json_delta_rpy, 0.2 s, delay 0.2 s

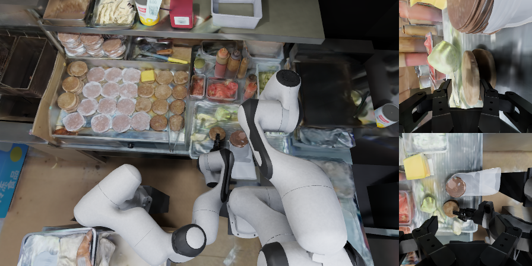R 326 -272 458, 0 1 -100, -100 0 0, 85. L 371 -140 65, 89 -8 -46, -46 2 -89, 42. Camera -40 -33 1313, 33 0 -94, 5 -100 2

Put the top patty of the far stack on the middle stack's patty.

{"left": {"position": {"x": -6.3, "y": 0.7, "z": 5.9}, "rotation": {"roll": -0.3, "pitch": -0.8, "yaw": -0.8}}}
